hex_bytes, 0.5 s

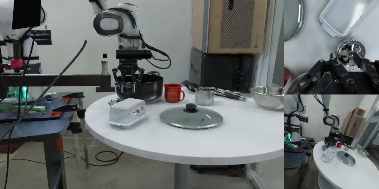R -61 246 1050, -3 100 0, -98 -3 -18, 41. Camera 346, 0 25 97, 100 0 0

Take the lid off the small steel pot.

77990980C7F97F980A80D
